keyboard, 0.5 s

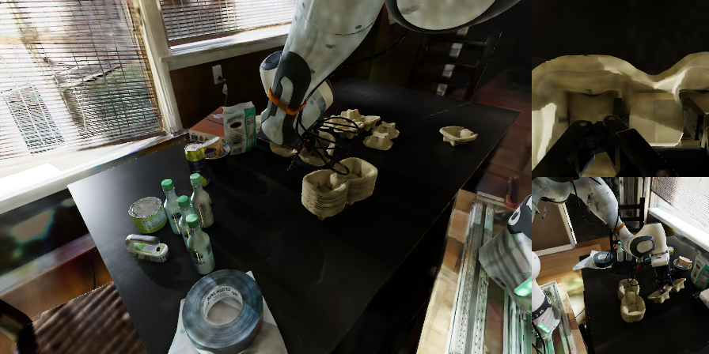R 104 431 765, 27 88 40, -83 0 56, 57. Camera 540, -2 58 81, 100 4 0

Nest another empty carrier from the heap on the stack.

> d5 r32 s9 k6 q6 l2 x40
